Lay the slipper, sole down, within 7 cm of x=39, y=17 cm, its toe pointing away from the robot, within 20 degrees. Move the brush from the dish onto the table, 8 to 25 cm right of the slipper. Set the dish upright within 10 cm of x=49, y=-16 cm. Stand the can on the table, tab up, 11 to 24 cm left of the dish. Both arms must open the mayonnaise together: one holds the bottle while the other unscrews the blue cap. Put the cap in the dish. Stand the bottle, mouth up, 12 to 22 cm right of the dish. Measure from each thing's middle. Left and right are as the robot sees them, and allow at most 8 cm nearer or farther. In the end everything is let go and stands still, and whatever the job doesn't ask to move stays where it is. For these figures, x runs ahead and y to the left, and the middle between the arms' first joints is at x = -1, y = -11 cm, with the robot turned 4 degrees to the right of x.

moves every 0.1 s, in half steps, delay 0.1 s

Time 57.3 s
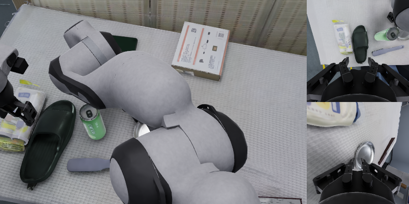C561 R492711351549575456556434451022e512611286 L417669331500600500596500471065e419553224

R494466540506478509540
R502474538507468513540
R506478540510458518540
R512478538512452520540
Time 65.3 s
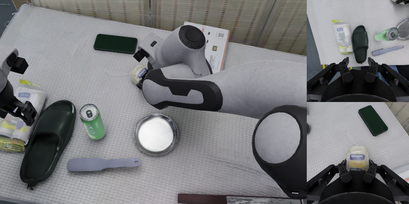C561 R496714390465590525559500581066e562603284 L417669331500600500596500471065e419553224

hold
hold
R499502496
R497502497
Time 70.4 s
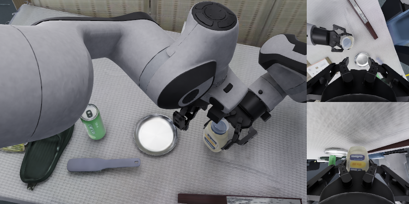C561 R544700328428545448557495418066e582595271 L527666330502600499430501428065e439556264

R484500510505502513490 L555496509503530505500
R484500510505502513490 L553494507503528505500
R486500509504502511490 L540494506503520505500
R487502507504502509490 L536494505503514505500
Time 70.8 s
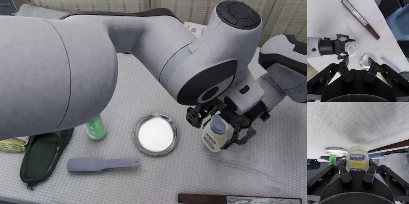C561 R544700329427544448556496417066e582595271 L536666331502600498421501439065e443558268

R493502506504500507490 L529492504503510505500
R497500505 L528492504503508505500
R501500506 L525492503503506505500
R503498505 L523492503505506505500
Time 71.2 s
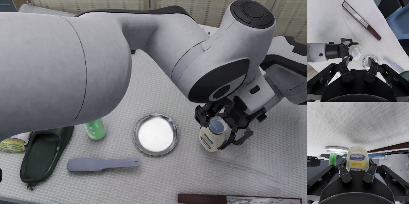C561 R542700329425542449556499417066e582596271 L540666331502600498419500442065e446560271

R505498505 L521492504505506505500
R503500503 L521492502505504505500
L519492502505504505500
L513492501503502505500
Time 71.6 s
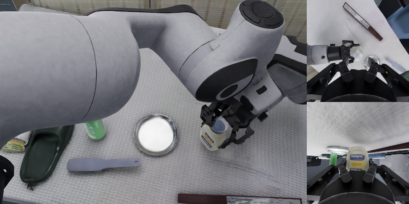C561 R542700330425542449556500417066e583597271 L544666331502600498417501444065e448561272

L507492503503502505500
L502490502505502505500
L500490502505502505500
L498490500505502505500
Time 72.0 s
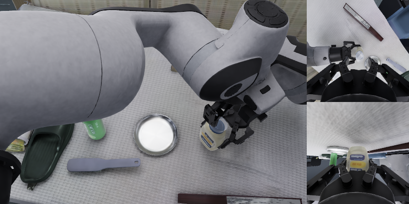C561 R542700330425542449556500417066e583597271 L545666332502600498417500444065e449562273

L498490500505500505500
L500492500
L500494500
hold
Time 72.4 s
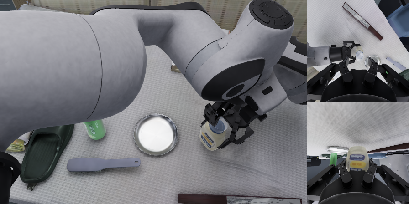C561 R542700330425542449556500417066e583597271 L545666332500600500416500445065e449562273

hold
hold
hold
R500508500 L496522501
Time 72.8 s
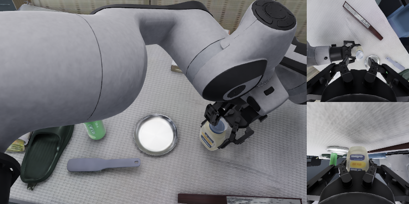C561 R542700330425542449556500417066e583597271 L545665332499600500417500444065e449562273

R500516500 L494544501
R502524500 L492570500
R502528500 L494588499
R504526499 L496574501
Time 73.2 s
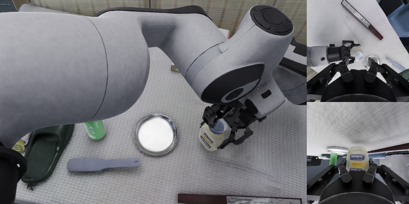C561 R542701330424541449556500417066e583598271 L544670332498600499417498444065e450563274

R506526501 L498568502
R506526501 L499558504
R506524501 L499546506503500495500
R508524500 L499542506
